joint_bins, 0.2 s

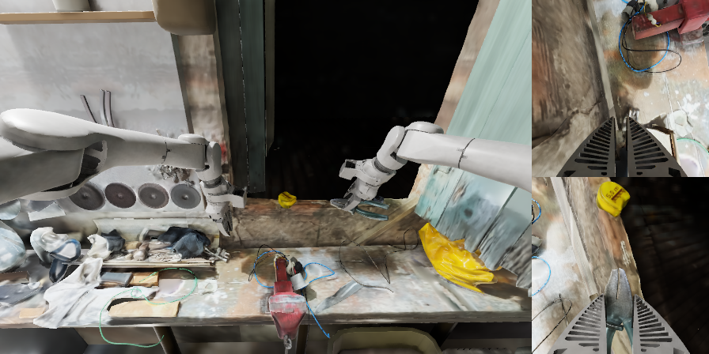R joints 30 -55 -85 -86 20 -42 47, 729 -280 214, 45 14 -88, 86 -34 39, 45. L joints -47 30 120 -69 -28 20 -56, 663 170 139, 15 -8 -99, -97 19 -16, 18. Base. Camera 57 24 700, 88 0 -48, 0 -100 -1

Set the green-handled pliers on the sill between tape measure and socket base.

133 167 120 199 112 181 143 0 139 121 134 143 139 107 127 39 128 128 128
